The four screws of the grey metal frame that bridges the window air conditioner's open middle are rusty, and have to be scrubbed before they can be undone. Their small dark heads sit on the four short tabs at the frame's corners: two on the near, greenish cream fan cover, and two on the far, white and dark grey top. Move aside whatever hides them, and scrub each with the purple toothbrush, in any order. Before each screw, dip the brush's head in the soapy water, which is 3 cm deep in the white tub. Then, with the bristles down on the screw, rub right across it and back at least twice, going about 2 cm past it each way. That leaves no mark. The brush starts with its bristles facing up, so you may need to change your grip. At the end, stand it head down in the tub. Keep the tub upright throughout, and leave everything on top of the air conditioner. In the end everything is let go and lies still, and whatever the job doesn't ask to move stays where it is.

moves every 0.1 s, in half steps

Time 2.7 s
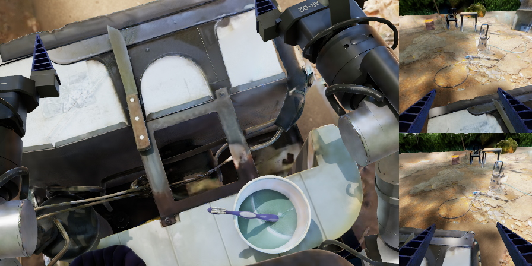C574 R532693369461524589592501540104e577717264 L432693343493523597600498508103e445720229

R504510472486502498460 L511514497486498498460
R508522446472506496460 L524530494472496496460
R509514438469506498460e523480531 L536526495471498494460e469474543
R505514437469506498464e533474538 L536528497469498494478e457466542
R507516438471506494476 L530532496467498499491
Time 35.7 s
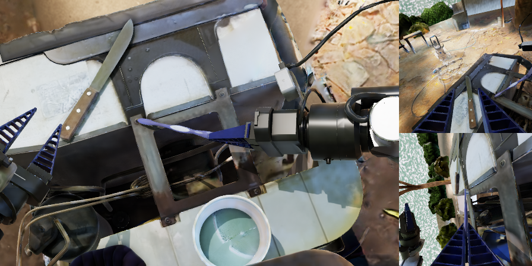C574 R506739318407534513534594496006e617691270 L449700316546520586583525450039e395665195

R528472483e527484476
R515440483
R505452491
R498482493
R499496498
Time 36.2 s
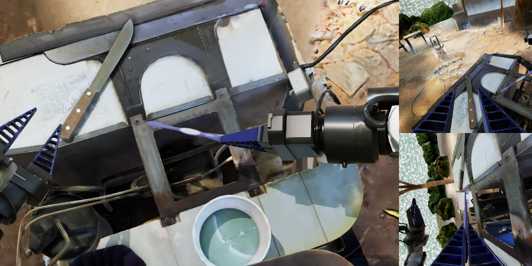C574 R509732315407534513534594495006e622684268 L449700316546520586583525450039e395665195

R498496499
R498496499
R498496499
R498496499
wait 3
R527464478500486492494
R553428457500472484494
R561410452505468481494
R558414447503466480494
R556416445503466480494
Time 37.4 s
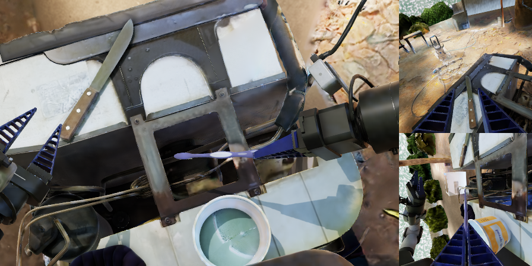C574 R521715305412546492546589504006e628666270 L449700316546520586583525450039e395665195

R555416444503468480494
R548442445503476482494e510432486
R543466449506482485494e511436476
R542478445504486486494
R539484442505486483494
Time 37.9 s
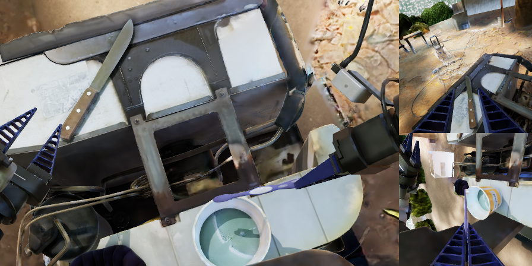C574 R534700290424561476558579519006e629642266 L449700316546520586583525450039e395665195

R538494438506486479494
R511528453507484473494
R489562472509484467494e444446545
R462566481513482475494e419446569
R455568482511480474494e396440577
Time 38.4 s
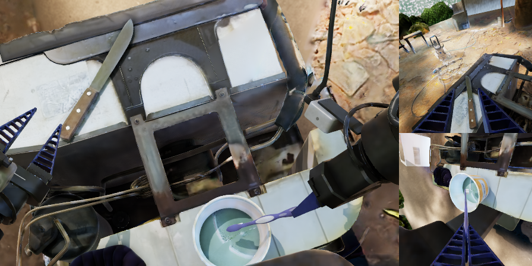C574 R533710282443578474570562535006e614616271 L449700316546520586583525450039e395665195

R462562486506484477494
R469550492507488483494
R475542493506490487494
R487526494502494492494
R496514499
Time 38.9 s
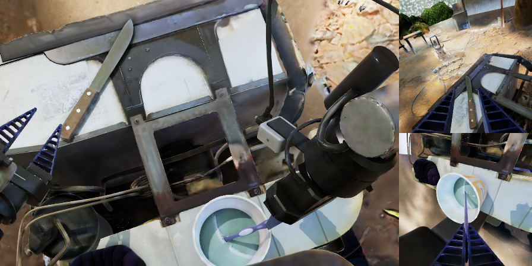C574 R526720280456586473574551544006e597611282 L449700316546520586583525450039e395665195

R499502504e512510503
R499494502e517508498
R524458504494510515494
R552424508486518527494
R558418509485522531494
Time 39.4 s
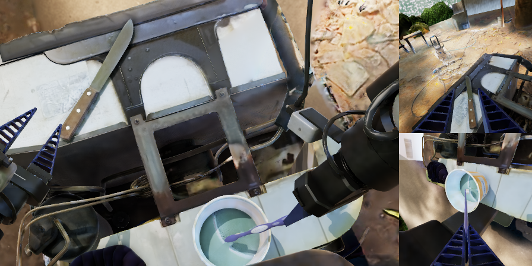C574 R533710280444578472570563534006e614618274 L449700316546520586583525450039e395665195

R553420512487522532494
R536452537490518528494
R519482565493516527494
R524496573492516521494
R520516570494518515494
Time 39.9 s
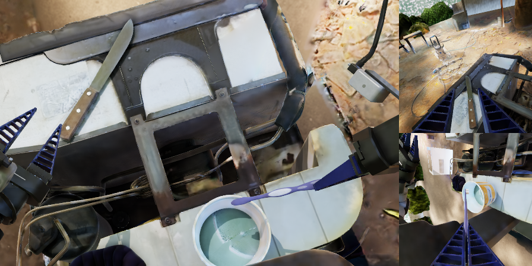C574 R540700292423559476556581520006e628632264 L449700316546520586583525450039e395665195

R516532571495520511494
R515538566493520511494
R512548555495526511494
R509558542499534512494
R508560533501540513494
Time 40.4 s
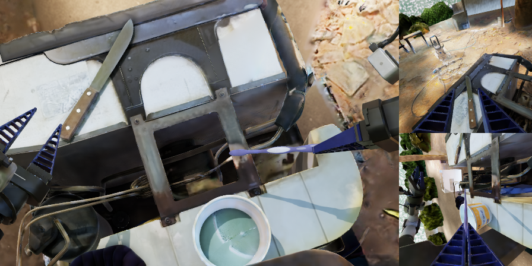C574 R541710306414550492549587506006e626634270 L449700316546520586583525450039e395665195

R502550523500530506494e527548476
R507552529500532506494e527552476
R510540524499526504494e520538479
R511528520499518502494e515526483
R509518511500512500494e509516488
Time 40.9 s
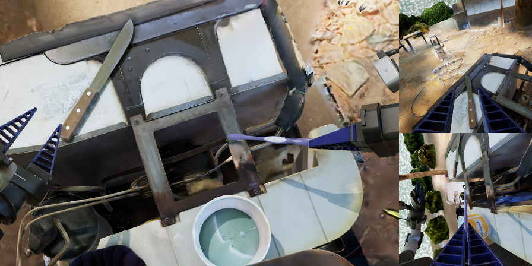C574 R542717310412547504547588499006e629641267 L449700316546520586583525450039e395665195

R506508502
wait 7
Re500500500
R501500502e500500500
R503500503e500498500
R505500504501500498494e498494499
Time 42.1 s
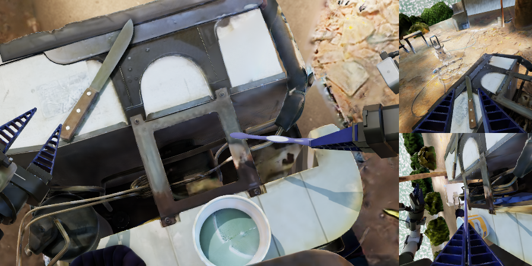C574 R542717310412547505547588499006e630641266 L449700316546520586583525450039e395665195

R509500505501500496494e498492499
R511500507504500495494e499490498
R512500508504500495494e499490498
R514500508502502494494e499490498
R518498511502502494494e499488496
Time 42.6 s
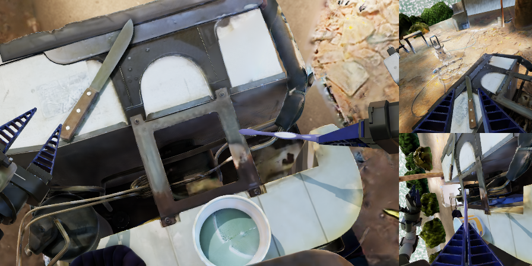C574 R546717312414551506551586500006e629639266 L449700316546520586583525450039e395665195

R519498514504502495494e499488496
R521498514504504495494e500488494
R524496513504504493494e500488492
R523496515504504493494e500488492
R522494516504504495494e500490492
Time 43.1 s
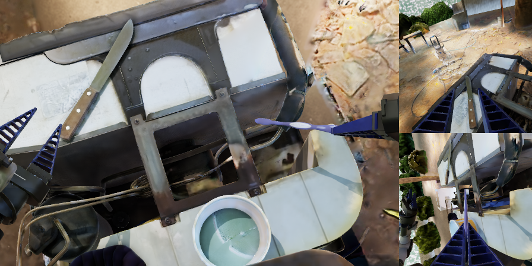C574 R551716315417555510556583502006e630636264 L449700316546520586583525450039e395665195

R524494517503506497494e503492490
R525494515503506497494e504494486
R524494513502506499494e506498485
R523494515502506499494e507502483
R521494514502508501494e509508482
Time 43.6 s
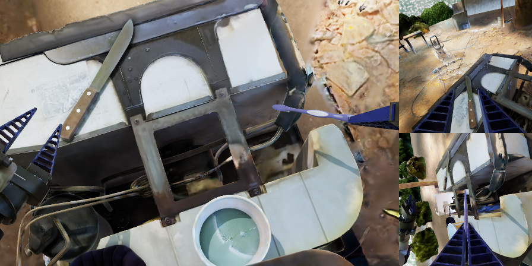C574 R557715318419557516558582501006e630634261 L449700316546520586583525450039e395665195

R515494512502508501494e511514482
R511496511501506502494e513520483
R506496510501504504494e512524485
R504498507501504504494e512526487
R498500508500504506494e511528491
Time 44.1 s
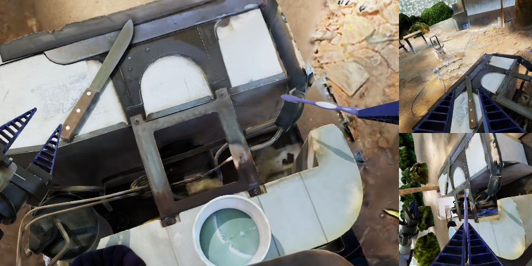C574 R560714321419555521556583498006e633638257 L449700316546520586583525450039e395665195

R492502506498502508494e507524498
R489504503498500506494e504522501
R485504500498500506494e503522503
R482504499498500506494e503522505
R478508498496498505494e499522510
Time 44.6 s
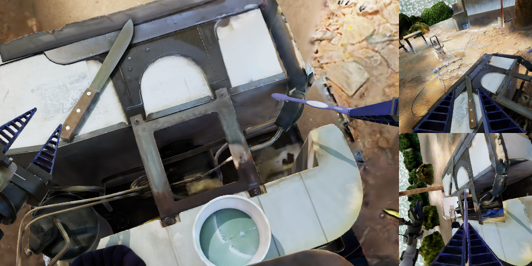C574 R556715321416551520551586497006e634644258 L449700316546520586583525450039e395665195

R474508497496496507494e498522514
R474508497496494505494e498522516
R472508496497494503494e495520517
R471506494497494503494e495516517
R472506495497494503494e493514517
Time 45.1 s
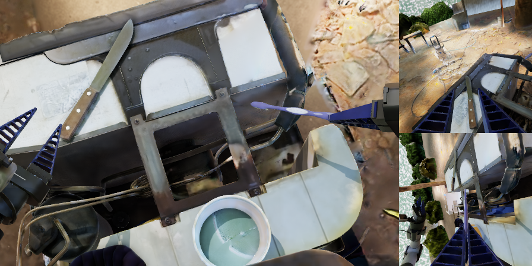C574 R549717320413548514548588497006e633649262 L449700316546520586583525450039e395665195

R474508495497494503494e493512519
R475508493498492501494e493510519
R477506494498492501494e493510517
R479504494498494501494e494506515
R483506493498496499494e494504513
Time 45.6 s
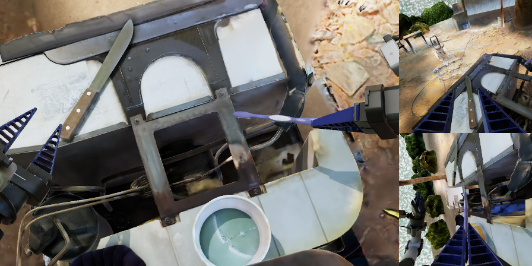C574 R543719318412547508547588498006e631652266 L449700316546520586583525450039e395665195

R485504496498496499494e495502511
R487502494e495504511
R490502497500496500494e496502507
R495502496e496502505
Re499500502
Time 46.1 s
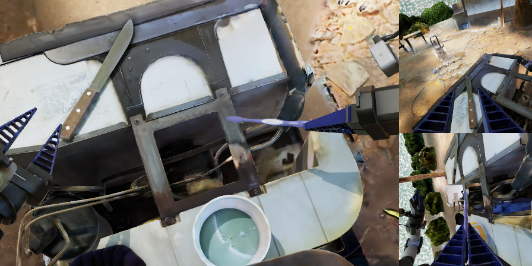C574 R541720317412547505547588499006e630653268 L449700316546520586583525450039e395665195

hold
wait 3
Re506526487
Re511554476
R499496504e510566472
Re504570470
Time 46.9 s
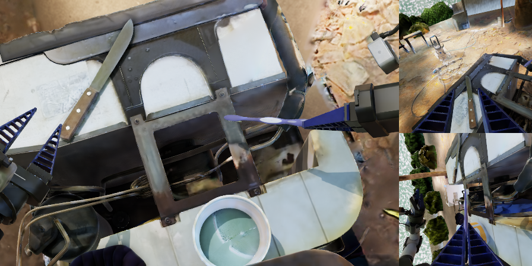C574 R540719318412547504547588501006e631660265 L449700316546520586583525450039e395665195

R507510498e501578467
R512518493492506498494e497586464
R515514500494508498494e492590462
R514510504499506498494e482592466
R515510506499506496494e475594468
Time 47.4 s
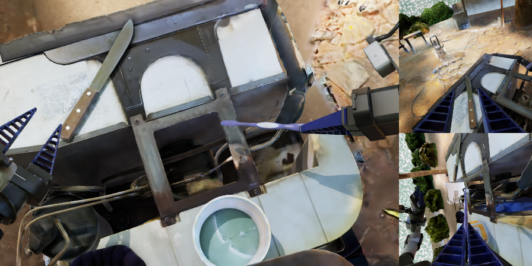C574 R539719316411546502546589501006e630677261 L449700316546520586583525450039e395665195

R516506511499508498494e468592473
R514508510499508498494e463588477
R514510508497508497494
R511508507497506497494
R509510505
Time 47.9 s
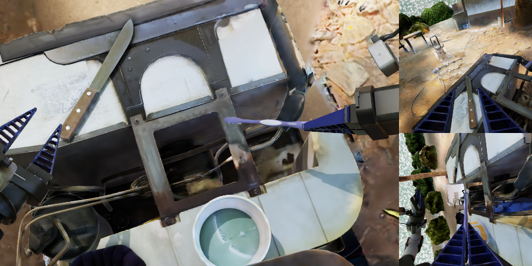C574 R540719317411546504546589499006e626687258 L449700316546520586583525450039e395665195

R505506504
R503502503
hold
hold
hold
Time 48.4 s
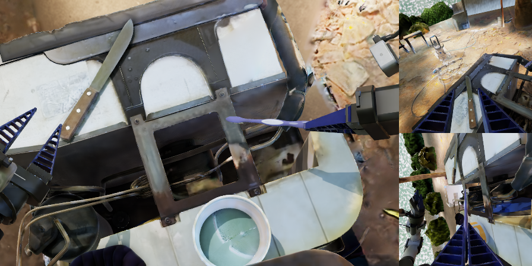C574 R541720317412547505547588498006e624690256 L449700316546520586583525450039e395665195

hold
R499520502501514504494
R497538503503530511494
R495548496501534513494
R494546498501532511494
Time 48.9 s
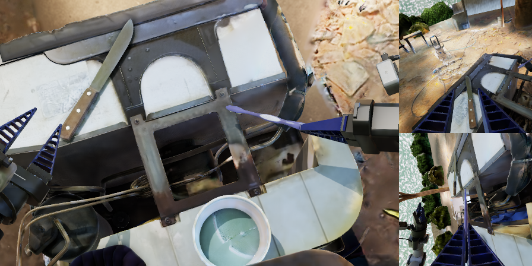C574 R540727319412540524539591491006e623696245 L449700316546520586583525450039e395665195

R492542500501528511494
R492536498502522509494
R491530495500516506494
R493524496499508504494
R495520496
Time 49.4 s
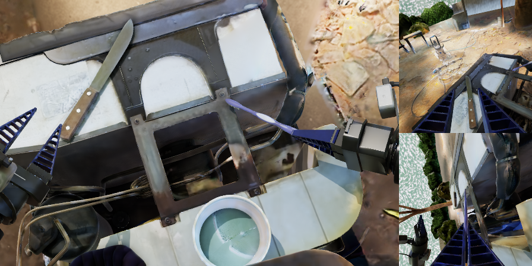C574 R539735319414535538532594486006e618703234 L449700316546520586583525450039e395665195

R500518500500504500494
R498516499
R497516497
R499516498499502502494
R498514499
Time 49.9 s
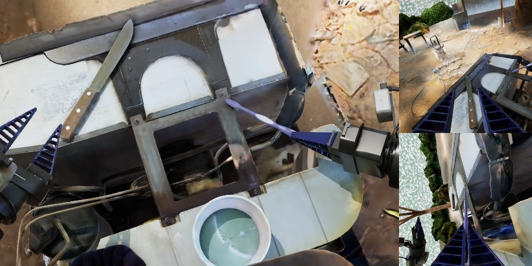C574 R538738319415534540531594486006e617704232 L449700316546520586583525450039e395665195

R499510498
R501504498
R501504498
R501504498
R501504498
R499504498
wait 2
R499498496
R498492493
R490492506
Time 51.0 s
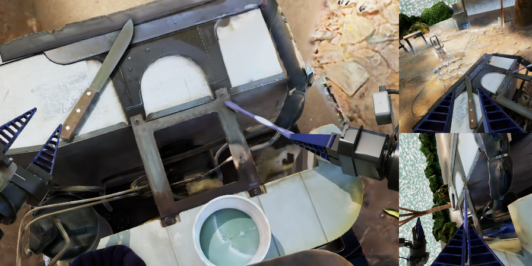C574 R538739319415534540531594485006e616705232 L449700316546520586583525450039e395665195

R486494521
R481496530
R479498532
R472504540
R470510548
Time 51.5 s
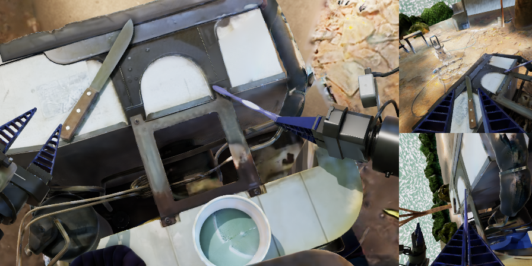C574 R533739326415534540531594486006e615706239 L449700316546520586583525450039e395665195

R495504511
R521496470
R534496451
R538498446
R526500464
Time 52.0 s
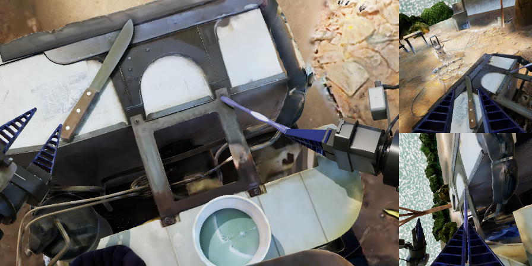C574 R537739320415534540531594485006e616705234 L449700316546520586583525450039e395665195

R513498483
R496496505
R488496520
R481496530
R479496532
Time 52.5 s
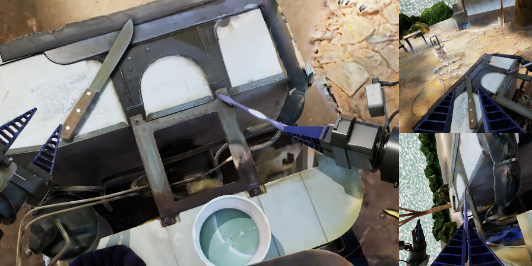C574 R535738323415534539531594485006e616705236 L449700316546520586583525450039e395665195

R474502543
R470510550
R495504511
R521496468
R535496449
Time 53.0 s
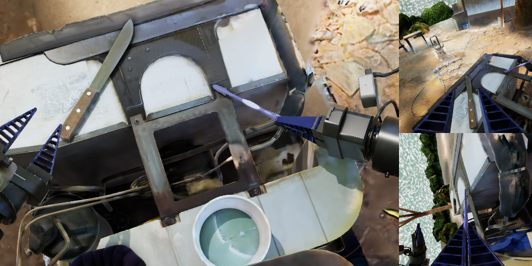C574 R534739325415534540530594486006e615706239 L449700316546520586583525450039e395665195

R538498446
R526500464
R513496483
R496496505
R488496520
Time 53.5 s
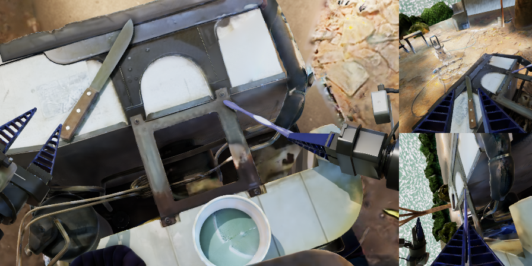C574 R537739320415534540531594485006e616705233 L449700316546520586583525450039e395665195

R481496530
R478496533
R474502543
R470510550
R495504511
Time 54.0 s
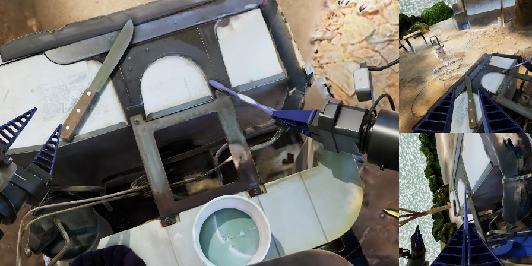C574 R531739329415534540531594486006e614707241 L449700316546520586583525450039e395665195

R521496468
R534496451
R531500455
R527502462
R516470471
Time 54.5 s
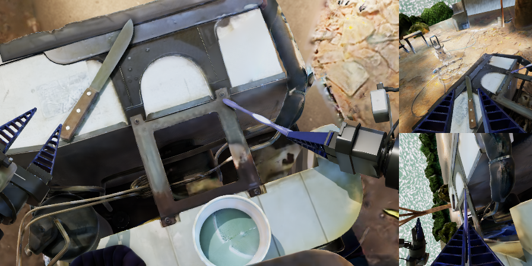C574 R538738319415534540531594485006e617704233 L449700316546520586583525450039e395665195

R506440477
R501452490
R499482498
R500494500
R500494500
R500494500
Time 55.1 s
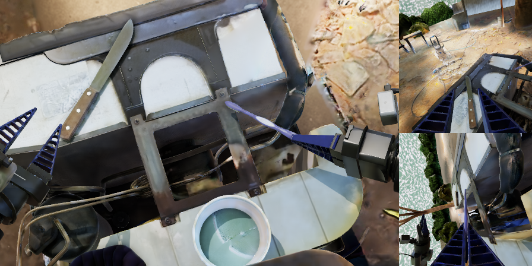C574 R538732317415534540531594485006e620701230 L449700316546520586583525450039e395665195

R501494502
hold
hold
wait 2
R508482492501484496494
R515464483501468490494
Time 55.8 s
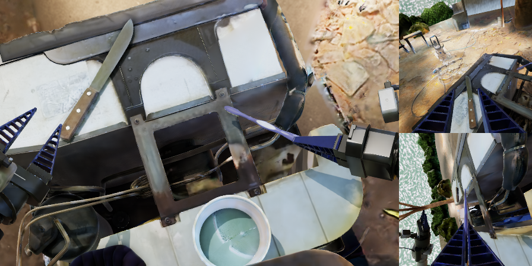C574 R539729315412536532534593488006e621699234 L449700316546520586583525450039e395665195

R519456491501464488494
R515456490501462490494
R513456491501462490494
R510456492501464490494
R505458491501462490494
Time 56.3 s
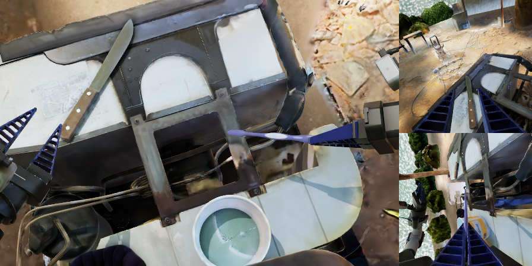C574 R542717311411545501545589502006e626689254 L449700316546520586583525450039e395665195

R503458490501462490494
R498456491501462490494
R494456490501462490494
R492458485501464488494
R489458478501464488494
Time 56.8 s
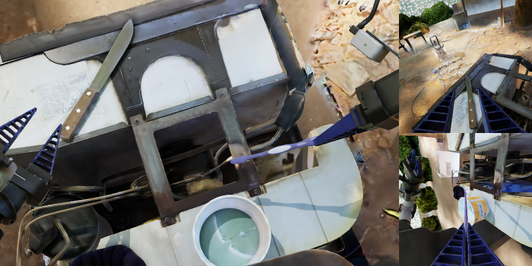C574 R541706307421553471550585519006e622679273 L449700316546520586583525450039e395665195

R491468458504472486494
R491476442508480486494e517448505
R492482429508480486494e524444494
R490494429509482484494
R485500427509482482494
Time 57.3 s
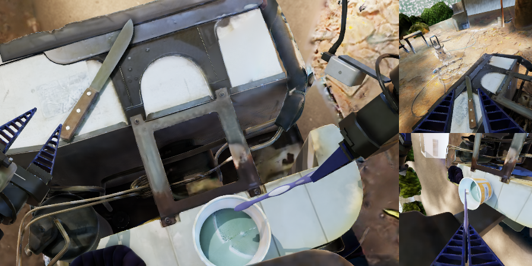C574 R539701291435565461556576533006e623670277 L449700316546520586583525450039e395665195

R474526445512484480494
R464548465516486479494
R462556473514488481494e470502535
R460556479514488481494e465506538
R462558481514490481494
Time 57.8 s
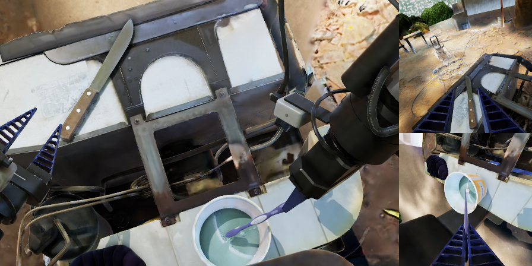C574 R530713284453581465565559548006e617669284 L449700316546520586583525450039e395665195

R465548482512490485494
R473540484509492488494
R486526490504494495494
R495514495
R500504500
